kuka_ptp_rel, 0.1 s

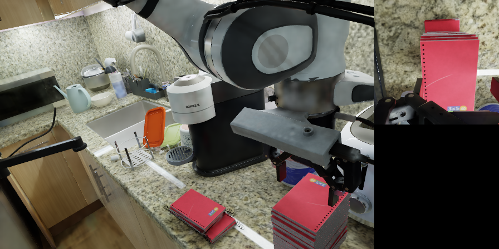R joints -1 29 -14 -106 9 134 -21, 621 -155 170, 0 1 -100, 1 100 1, 88. Camera 302 -333 498, 48 76 -43, 77 -60 -20

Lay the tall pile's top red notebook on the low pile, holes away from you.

PTP_REL {A1 0.03, A2 -0.06, A3 -0.02, A4 -0.04, A5 -0.01, A6 -0.05, A7 0.13}
GRIP(88.4)
